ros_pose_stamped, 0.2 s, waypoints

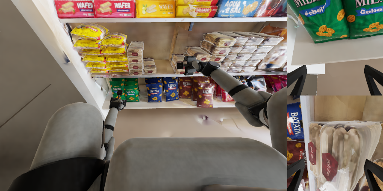R 712 -273 78, 80 11 -59, 59 8 81, 90. L 590 290 -206, 73 15 -66, -2 -97 -24, 89. Base. Camera 63 59 415, 70 0 -72, 0 -100 0
right_pose: {position: {x: 0.7117, y: -0.2726, z: 0.0781}, orientation: {x: 0.587, y: 0.672, z: 0.339, w: 0.299}}
right_gripper: {position: 0.0900}
left_pose: {position: {x: 0.5904, y: 0.2904, z: -0.2059}, orientation: {x: -0.910, y: 0.058, z: -0.396, w: 0.108}}
left_gripper: {position: 0.0894}
base: {forward: 0.0000, left: 0.0000, turn_left: 0.000}

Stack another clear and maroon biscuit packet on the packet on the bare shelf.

right_pose: {position: {x: 0.7027, y: -0.2722, z: 0.0780}, orientation: {x: 0.587, y: 0.672, z: 0.339, w: 0.298}}
right_gripper: {position: 0.0895}
left_pose: {position: {x: 0.5905, y: 0.2904, z: -0.2061}, orientation: {x: -0.910, y: 0.058, z: -0.395, w: 0.108}}
